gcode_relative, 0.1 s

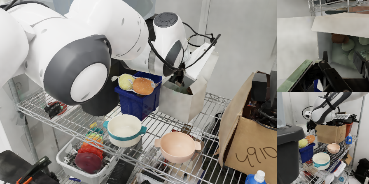R 892 -43 167, 56 1 -83, -83 5 -55, 50. Camera 84 -394 672, 68 48 -55, 58 -81 0

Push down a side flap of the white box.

G91 G1 X1.3 Y1.1 Z0.9 A-0.2 B-0.1 C0.0 S49.8
